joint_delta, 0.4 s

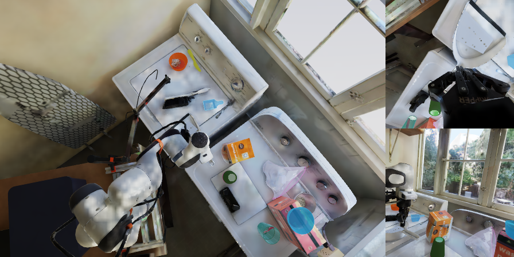R joints -9 -10 42 -145 8 138 54, 379 245 122, 1 0 -100, 46 89 0, 4. Camera 320 123 1345, 4 19 -98, 98 -20 1

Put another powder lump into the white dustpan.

R517583545564423497540496
